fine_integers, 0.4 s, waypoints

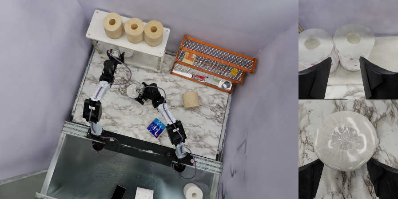R 370 107 76, 9 87 -48, 99 -11 -2, 90. L 602 301 198, 99 -3 -14, -3 -100 0, 59. Camera 98 -43 1522, 17 4 -98, 25 -97 0
37021,10713,7603,-16738,-14753,-9730,8950,60179,30106,19797,23538,-435,20530,5933

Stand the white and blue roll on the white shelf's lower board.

37581,10723,6732,-16955,-14694,-9828,8958,60007,30231,18966,23842,-306,20219,6014
